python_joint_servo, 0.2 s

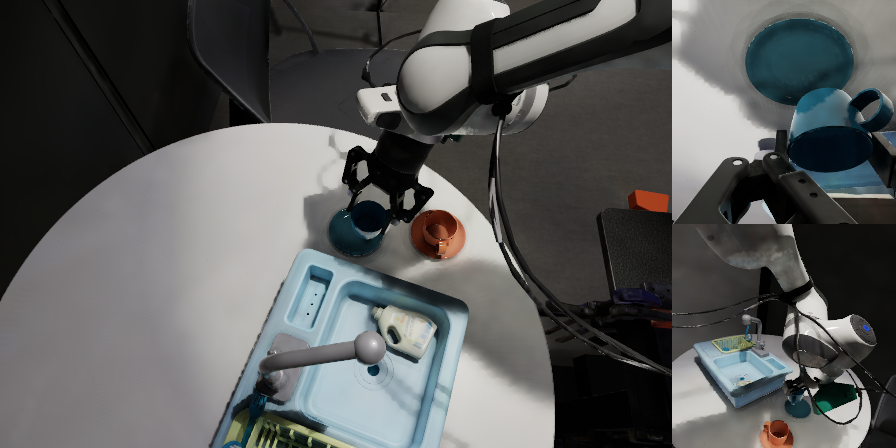R joints -30 36 5 -104 42 136 -118, 630 -204 89, 28 43 -86, -87 50 -3, 58. Camera 652 127 721, 4 -45 -89, -100 -10 0
arm.servo_j([-0.532, 0.631, 0.091, -1.816, 0.739, 2.378, -2.061])
arm.gripper.move(0.058)

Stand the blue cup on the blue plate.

arm.servo_j([-0.505, 0.747, 0.067, -1.682, 0.696, 2.357, -1.987])
arm.gripper.move(0.018)
